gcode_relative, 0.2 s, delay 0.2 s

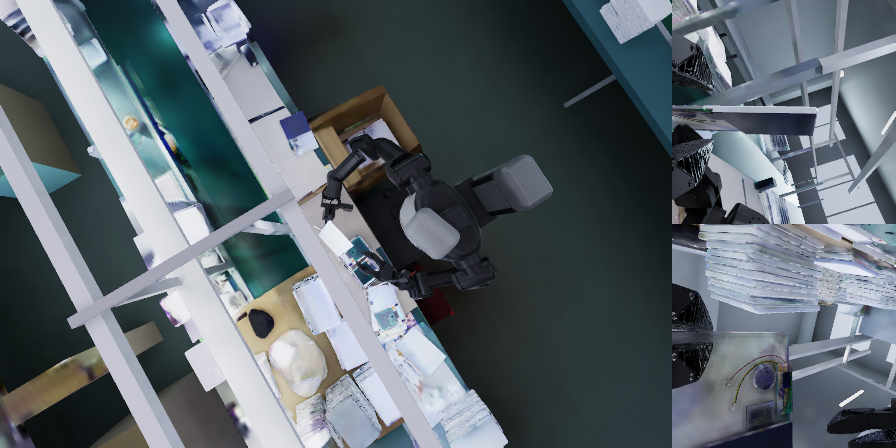R 424 -175 175, 56 79 26, -32 -8 94, 8. L 329 -20 294, 46 -88 8, -83 -46 -32, 44. Camera 383 -145 1529, -3 -5 -100, -86 52 0

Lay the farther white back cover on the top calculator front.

T1 G91 G1 X0.0 Y0.0 Z0.0 A0.0 B0.0 C0.0 S0.0
T2 G91 G1 X9.9 Y-16.5 Z3.7 A1.3 B0.6 C-4.4 S31.7
